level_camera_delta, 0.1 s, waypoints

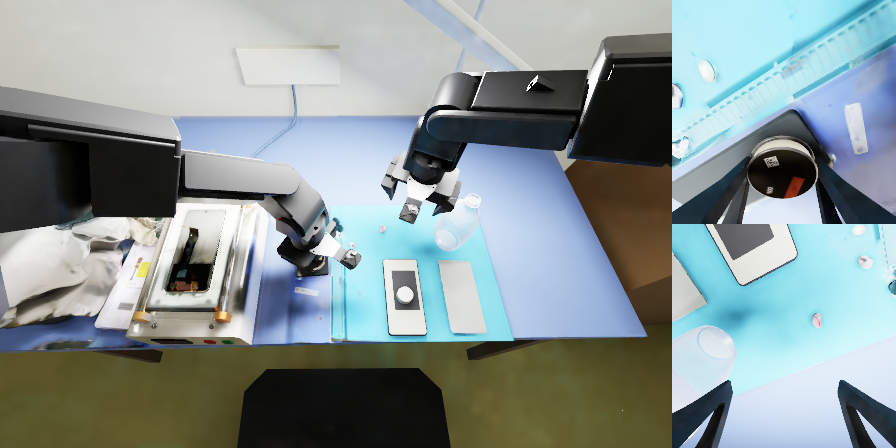R 153 482 331, 0 100 0, -91 0 42, 83. L -46 563 248, 5 100 -2, -51 1 -86, 49. Base. Camera 587, 0 86 50, 100 0 0

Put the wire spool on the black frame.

R501500501501500500457 L500500500500501498515 B500500500
